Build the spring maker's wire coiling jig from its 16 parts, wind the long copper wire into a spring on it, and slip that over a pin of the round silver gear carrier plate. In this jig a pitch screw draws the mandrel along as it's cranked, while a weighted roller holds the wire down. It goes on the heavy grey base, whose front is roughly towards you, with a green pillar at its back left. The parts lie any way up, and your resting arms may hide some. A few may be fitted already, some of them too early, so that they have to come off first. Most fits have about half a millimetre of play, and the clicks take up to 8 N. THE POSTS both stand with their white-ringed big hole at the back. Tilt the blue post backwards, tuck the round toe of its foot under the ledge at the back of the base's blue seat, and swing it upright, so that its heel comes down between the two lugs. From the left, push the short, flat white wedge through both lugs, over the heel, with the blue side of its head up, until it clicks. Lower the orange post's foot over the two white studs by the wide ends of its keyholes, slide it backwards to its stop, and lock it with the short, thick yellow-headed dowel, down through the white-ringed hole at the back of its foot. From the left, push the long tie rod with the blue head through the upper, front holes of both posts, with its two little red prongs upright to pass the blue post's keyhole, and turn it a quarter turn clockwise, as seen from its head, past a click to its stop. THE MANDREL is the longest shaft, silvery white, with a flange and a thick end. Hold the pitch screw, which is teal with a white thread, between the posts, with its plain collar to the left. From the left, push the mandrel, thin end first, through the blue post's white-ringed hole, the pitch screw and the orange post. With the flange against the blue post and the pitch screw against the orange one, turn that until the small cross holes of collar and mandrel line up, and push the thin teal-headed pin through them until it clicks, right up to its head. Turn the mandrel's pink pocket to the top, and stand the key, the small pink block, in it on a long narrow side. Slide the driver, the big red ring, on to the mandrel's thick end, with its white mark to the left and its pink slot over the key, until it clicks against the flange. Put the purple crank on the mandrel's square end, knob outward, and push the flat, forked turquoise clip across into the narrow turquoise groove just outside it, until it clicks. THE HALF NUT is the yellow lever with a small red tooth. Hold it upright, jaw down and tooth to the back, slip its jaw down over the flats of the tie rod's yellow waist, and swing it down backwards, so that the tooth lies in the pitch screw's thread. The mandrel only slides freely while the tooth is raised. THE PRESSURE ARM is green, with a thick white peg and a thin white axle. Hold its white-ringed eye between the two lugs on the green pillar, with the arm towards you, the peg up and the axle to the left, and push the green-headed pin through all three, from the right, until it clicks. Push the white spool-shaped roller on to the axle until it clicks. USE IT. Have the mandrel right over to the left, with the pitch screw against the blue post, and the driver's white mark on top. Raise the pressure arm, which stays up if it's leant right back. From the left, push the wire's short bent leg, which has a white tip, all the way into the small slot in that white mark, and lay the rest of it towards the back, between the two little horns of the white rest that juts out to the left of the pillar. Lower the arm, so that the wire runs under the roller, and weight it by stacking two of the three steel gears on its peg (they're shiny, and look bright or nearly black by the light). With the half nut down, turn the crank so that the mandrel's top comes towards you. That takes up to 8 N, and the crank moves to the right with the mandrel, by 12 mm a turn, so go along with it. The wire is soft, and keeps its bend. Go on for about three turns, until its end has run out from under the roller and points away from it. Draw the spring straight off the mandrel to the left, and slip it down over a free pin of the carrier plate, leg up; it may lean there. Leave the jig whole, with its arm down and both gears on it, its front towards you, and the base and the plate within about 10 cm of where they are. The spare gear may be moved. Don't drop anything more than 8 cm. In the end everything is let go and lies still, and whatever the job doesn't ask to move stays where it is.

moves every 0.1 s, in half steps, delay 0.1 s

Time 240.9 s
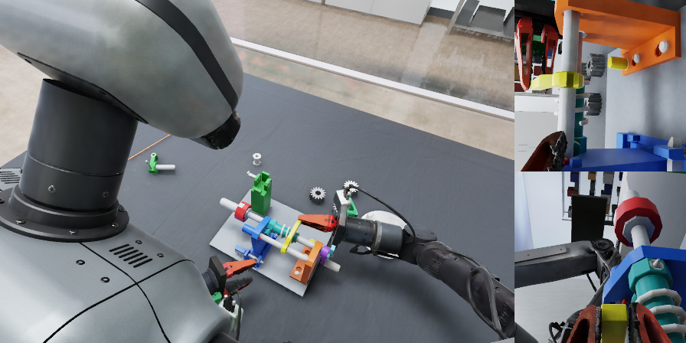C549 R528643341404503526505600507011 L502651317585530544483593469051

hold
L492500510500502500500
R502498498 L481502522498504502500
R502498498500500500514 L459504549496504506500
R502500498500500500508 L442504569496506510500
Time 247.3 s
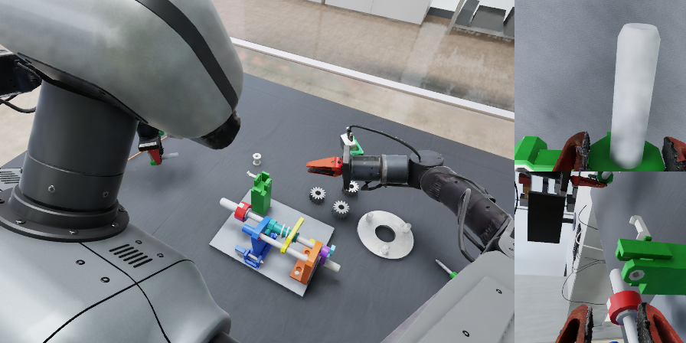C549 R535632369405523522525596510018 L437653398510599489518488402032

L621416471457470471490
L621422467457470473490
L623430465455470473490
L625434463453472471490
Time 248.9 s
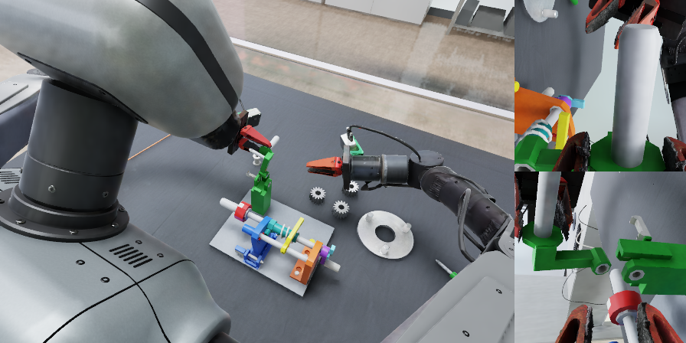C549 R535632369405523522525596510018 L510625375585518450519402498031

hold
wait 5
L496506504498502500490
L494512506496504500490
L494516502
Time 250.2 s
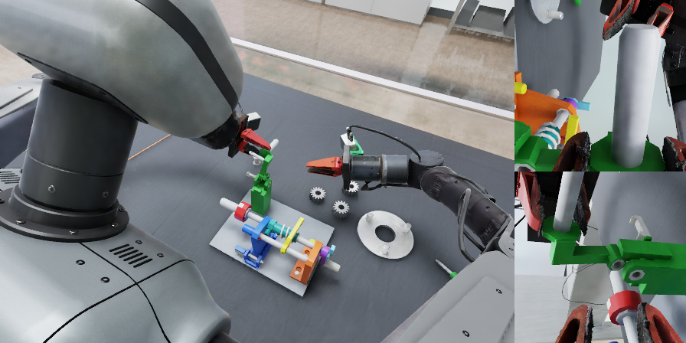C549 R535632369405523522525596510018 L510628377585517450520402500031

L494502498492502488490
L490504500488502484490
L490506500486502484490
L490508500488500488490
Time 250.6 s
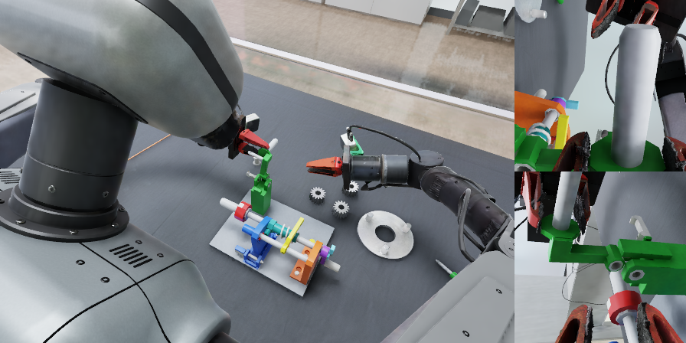C549 R535632369405523522525596510018 L509627377586509449512401503031

L492508500492500490490
L494512498496502494490
L498516496
L500512496
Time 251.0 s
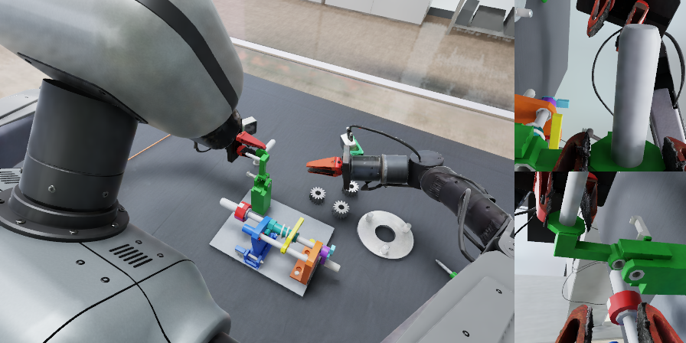C549 R535632369405523522525596510018 L508629378586500449505400508031

L498504496
L498500496
L498500496
L498500494
L498500494
L498500496
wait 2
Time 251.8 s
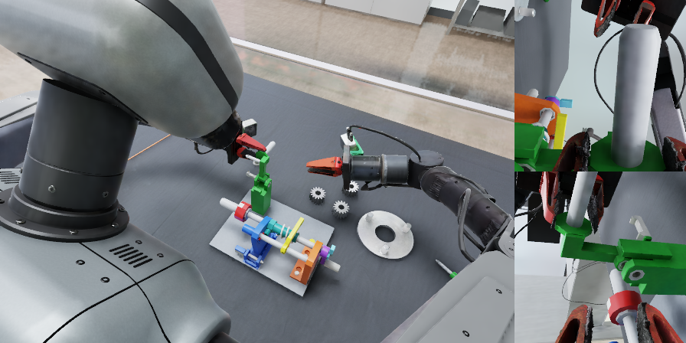C549 R535632369405523522525596510018 L508630378586499449505400509031

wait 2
L500504498
L498510498
L498514496
L498516496502500500490
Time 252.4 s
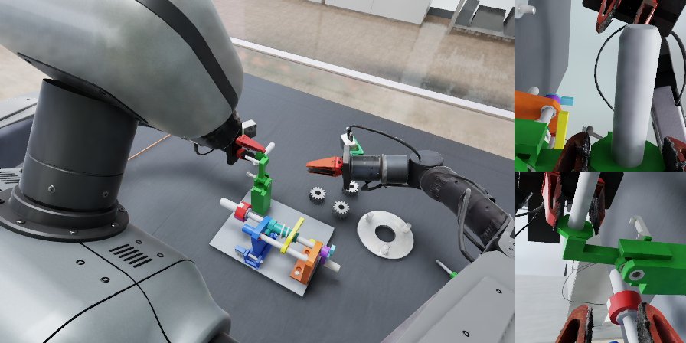C549 R535632369405523522525596510018 L508631377586499448504400509031

L500510498
L502504500
hold
hold
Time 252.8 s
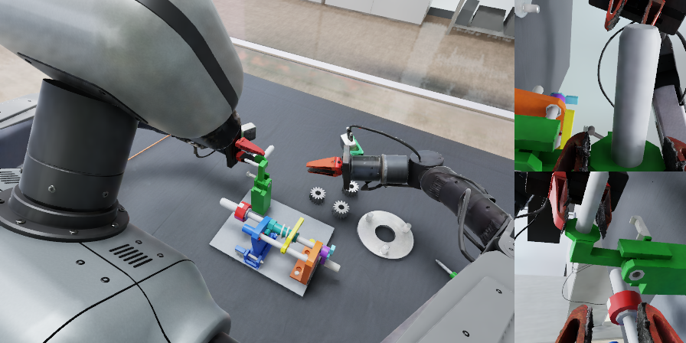C549 R535632369405523522525596510018 L507633377586499448504400508031

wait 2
R516508488502500498511 L502498502
R531514479504500496511 L504494504
R559520459508500490507 L502496504
R583524444508500484500
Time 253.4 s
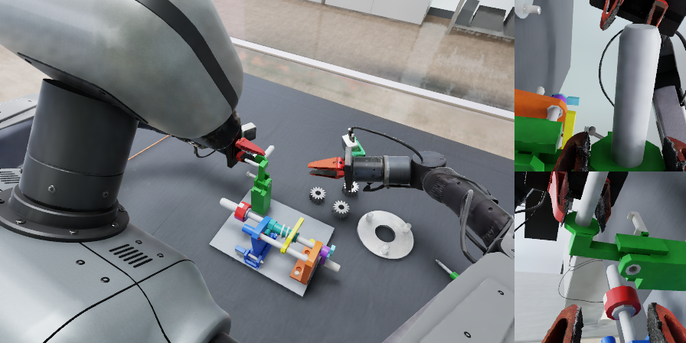C549 R537633368405524522527595514028 L508633377586500449504400508031

R610526429513502478500
R624524423517502474500
R634524417517502472500
R638524417519504470500
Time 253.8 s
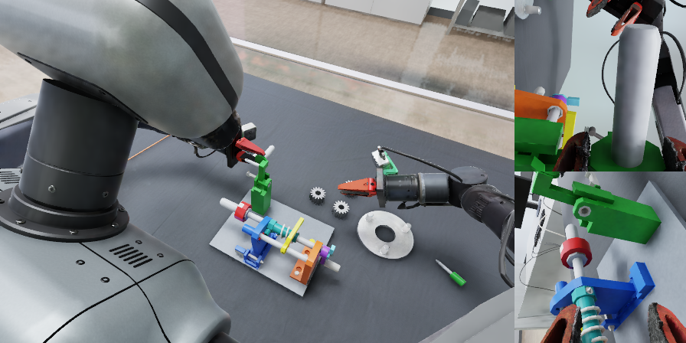C549 R555638355409535523541588524028 L508633377586500449504400508031

R636522417519504470500
R634522415519504468500
R632526413521504469500
R630528409521502467500
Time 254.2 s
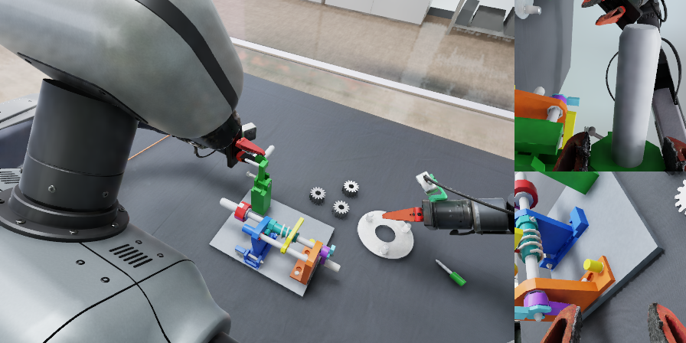C549 R578643341418549529557573538028 L508633377586500449505400508031

R630530409521504465500
R630530411523504465500
R628536411523504463500
R626540413523504461500
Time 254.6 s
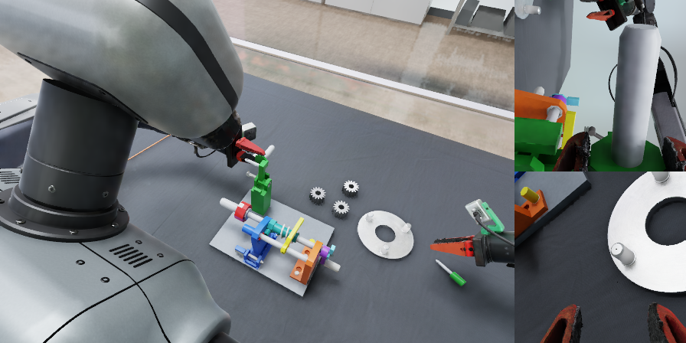C549 R599647328429560537570552549028 L508633377586500449505400508031

R608540425523504463500
R596542434523506465500
R565544456521504471500
R541546469517502474500
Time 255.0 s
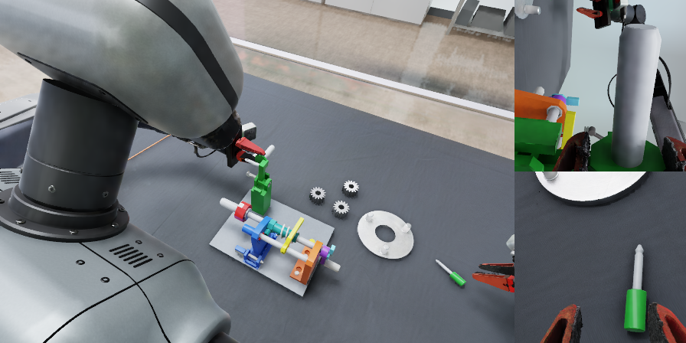C549 R621655316449569551580517557028 L508633377586500449504400508031

R514540484510500482500
R498534494506502488500
R496522496502502494500
R498512490
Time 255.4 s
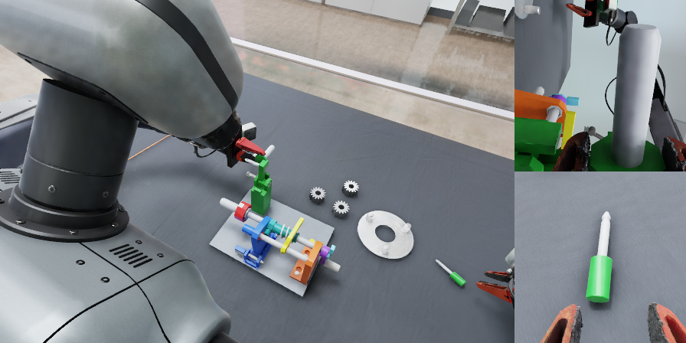C549 R625661315458571557582502557028 L508633377586500449504400508031

R502504490
R502504490
R502504492
R502504492
R502502494
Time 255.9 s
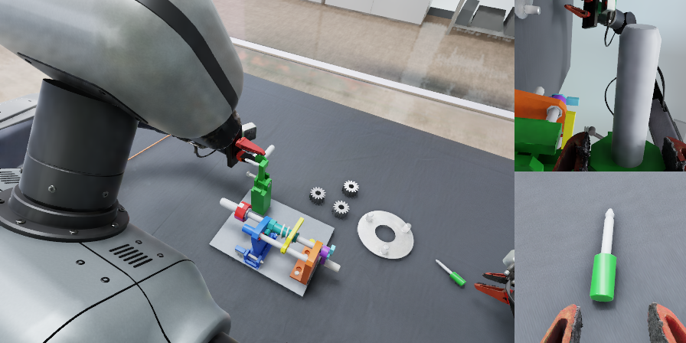C549 R625661314458571557582502557028 L508633377586500449504400508031

R502502496
hold
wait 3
R492510506500504500500
R484522510498508500500
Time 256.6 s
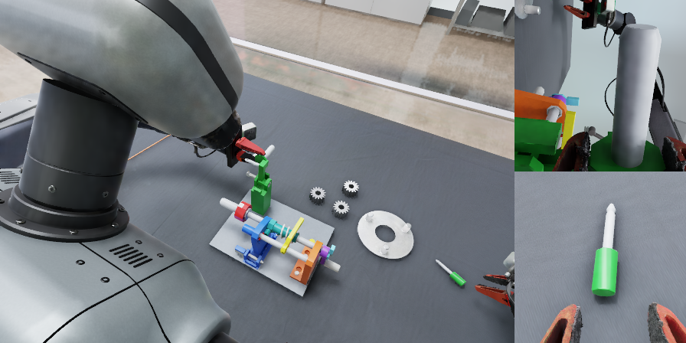C549 R625662314459571557583502556028 L508633377586500449504400508031

R476530511498510502500
R476534513498512500500
R476534517498508500500
R477532521
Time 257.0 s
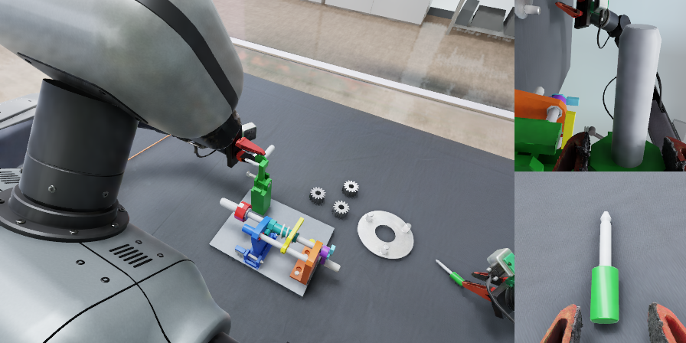C549 R622667317464571560586501550028 L508633377586500449504400508031

R483526522
R479522525
R488514516
R494506508
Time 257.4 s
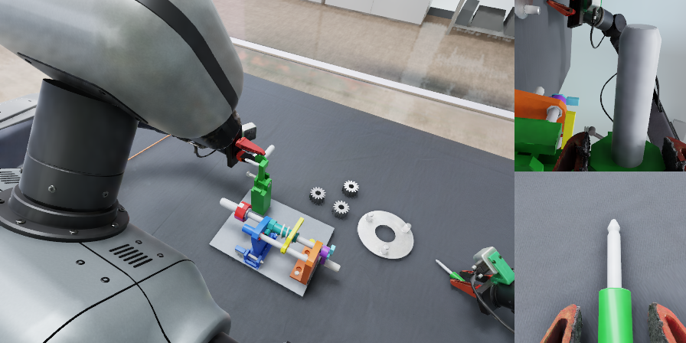C549 R619671320464571560586502550028 L508633377586500449504400508031

R496502504500500502471
R496500504502500502471
R498502504500500502484
R498502502500498502486
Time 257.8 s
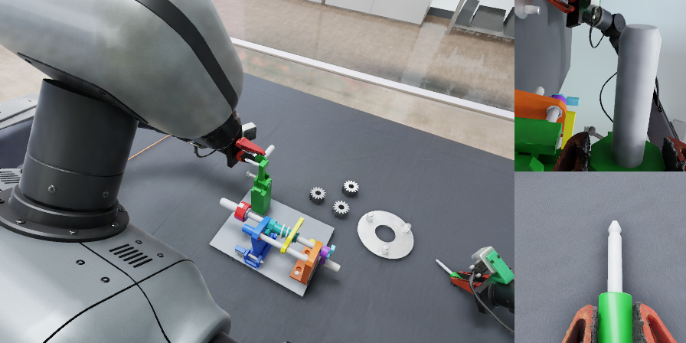C549 R619672321464571560587502550014 L508633377586500449504400508031

R496500504500498500487
R496500504500500500487
hold
hold
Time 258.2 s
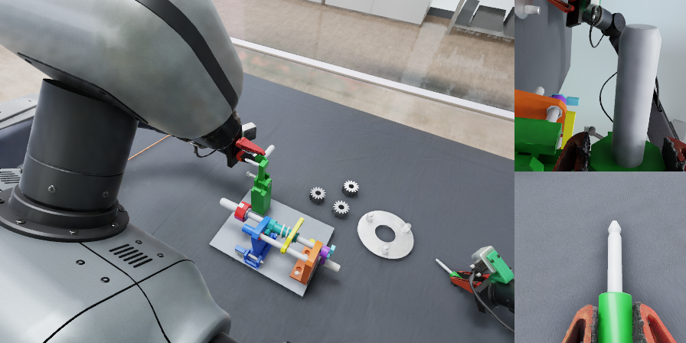C549 R619672321463571560587502550014 L508633377586500449504400508031

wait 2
R502482500
R504464500
R494446502500494498490
R492432504502492498490
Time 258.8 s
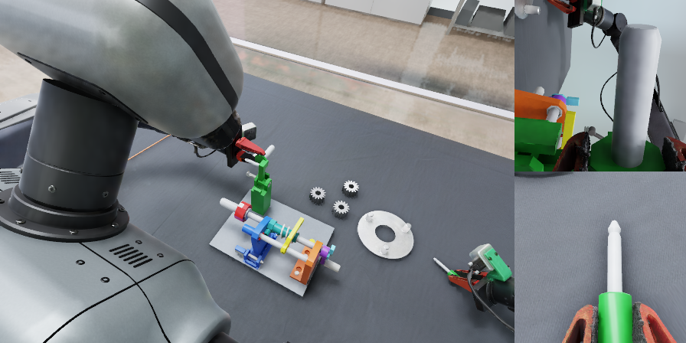C549 R617671321462571559586504550014 L508633377586500449504400508031

R464428517504488498490
R441428529504486498490
R411434542504482498490
R395440549506480498490
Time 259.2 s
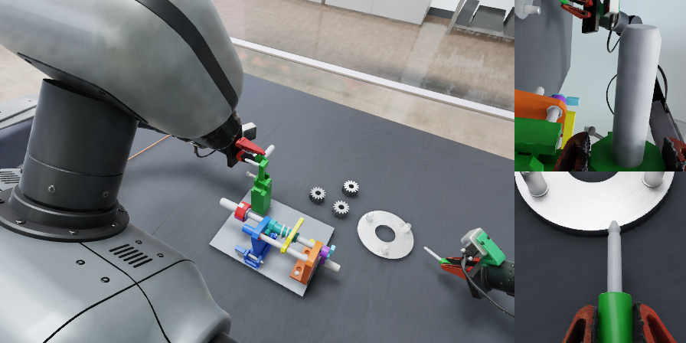C549 R607659325457572555581504558014 L508633377586500449504400508031

R381448555506478498490
R375456557504478498490
R370462561504478498490
R364466563506478500490
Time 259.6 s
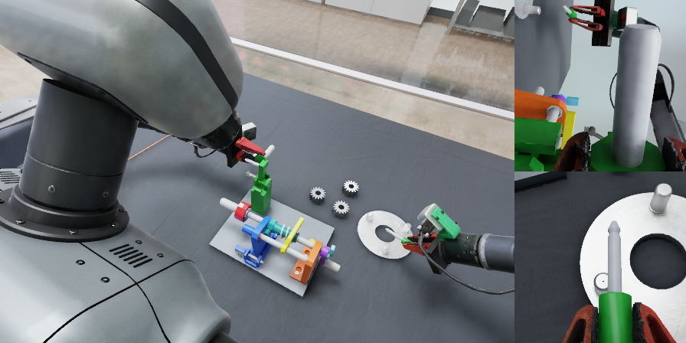C549 R587652332452572550575503566014 L508633377586500449504400508031

R362470563506478500490
R362472561504478500490
R362476561504478500490
R360478561504476500490
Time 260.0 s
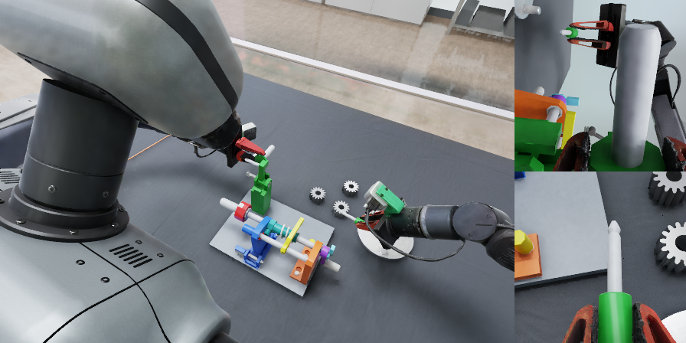C549 R560648344446572544565502576014 L508633377586500449504400508031

R365480559504478500490
R369482559502478500490
R391486549502480500490
R411490544502484500490
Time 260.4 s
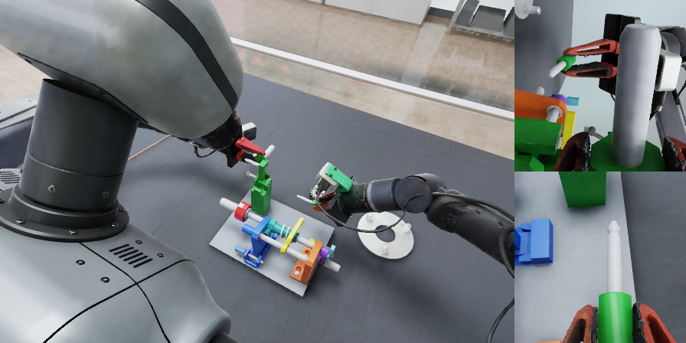C549 R537646355441571538556501583014 L508633377586500449504400508031

R441492533502490500490
R461494523500494500490
R482494512
R494494506
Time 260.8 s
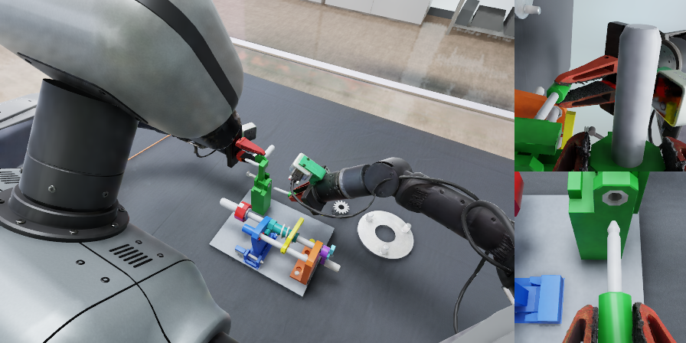C549 R525645360439571535550501586014 L508633377586500449504400508031

R502496502
R504496502
R504496502
hold
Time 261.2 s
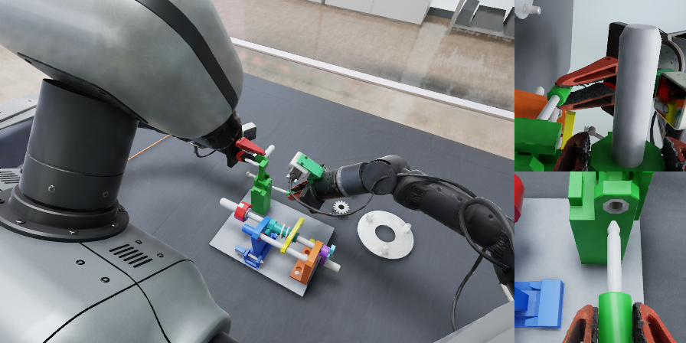C549 R525645360439571535550501587014 L508633377586500449504400508031

hold
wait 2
R500502500504500506490
R498504498508500512490
R498506498508500514490
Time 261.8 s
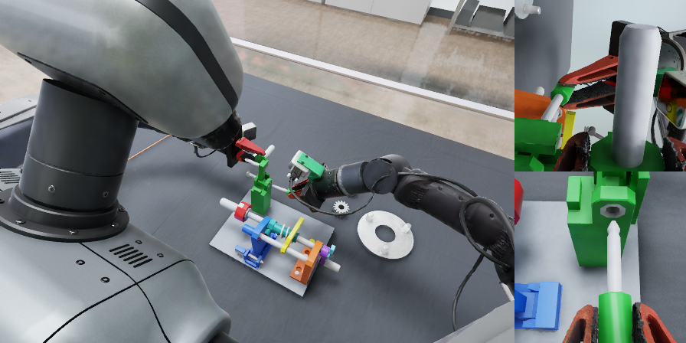C549 R525644361438570535550500587014 L508633377586500449504400508031

R502512494504502512490
R504510496502504508490
R504508496
R504506496
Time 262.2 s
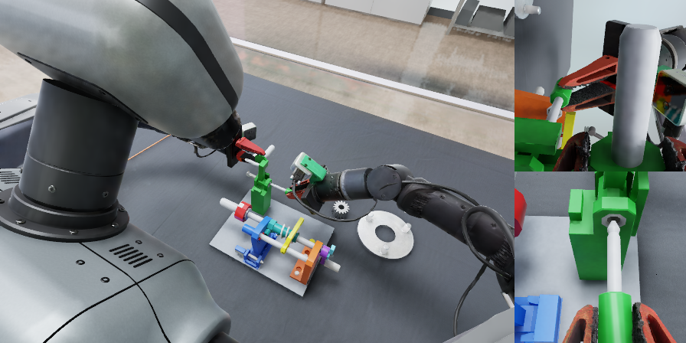C549 R524644361433564538549500587014 L508633377586500449504400508031

R502504496
R502504498
R502504498
hold
hold
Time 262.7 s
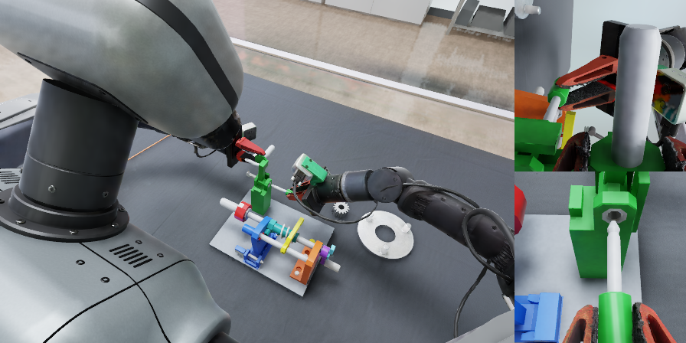C549 R525645360433563538550500587014 L508633377586500449504400508031

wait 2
R496498502498498498490
R492498506
R488496508
R484494512
R484494510
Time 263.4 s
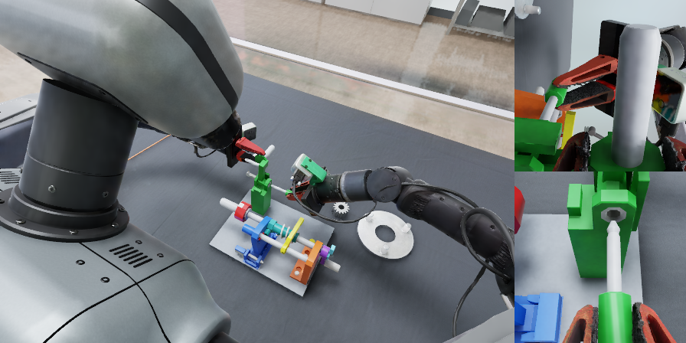C549 R524645361433564538550501586014 L508633377586500449504400508031

R486494510
R488496506
R492496506
R496496504
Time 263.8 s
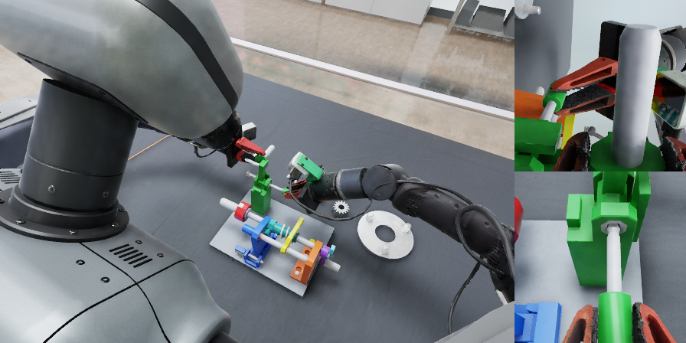C549 R523645362433564538550501587014 L508633377586500449504400508031

R496496504
R496494504
R496494502
R496496502
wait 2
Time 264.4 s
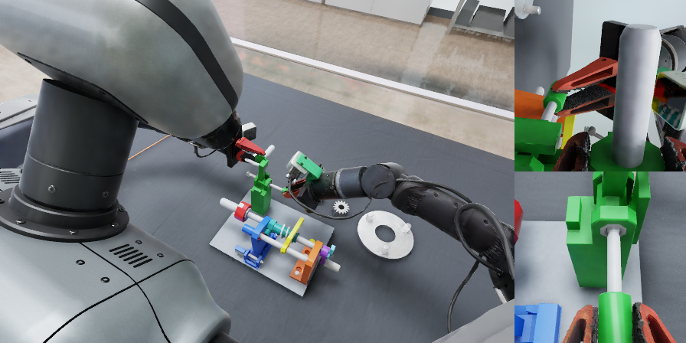C549 R522645362433564537550501587014 L508633377586500449504400508031

hold
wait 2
R484498502
R470498505502500504490
R466498513
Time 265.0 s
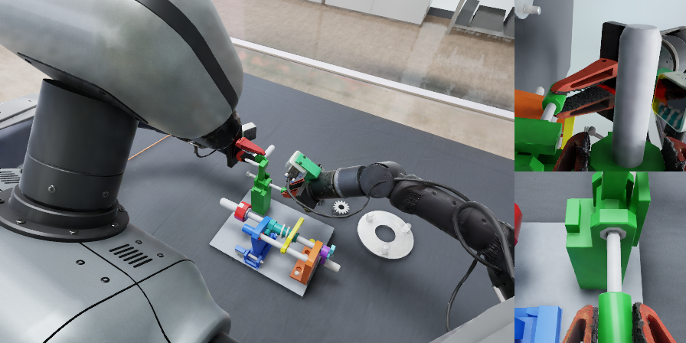C549 R522645362433565537550502586014 L508633377586500449504400508031

R466498515
R464498515
R466498513
R470498513
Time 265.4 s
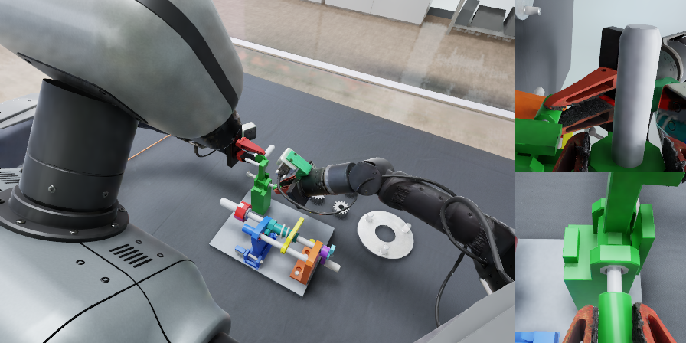C549 R517645365433564538550501587014 L508633377586500449505400508031

R472496511
R470494509502498504490
R468490507504496506490
R462488507506496506490
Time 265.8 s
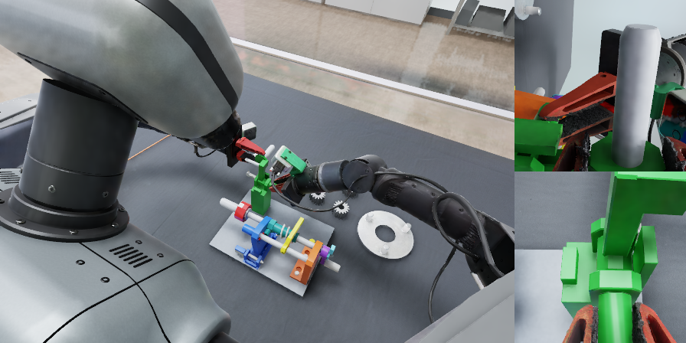C549 R515645366433564538550501586014 L508633377586500449505400508031

R454484507506494508490
R454484507506494508490
R456484507506494508490
R456484507506494508490
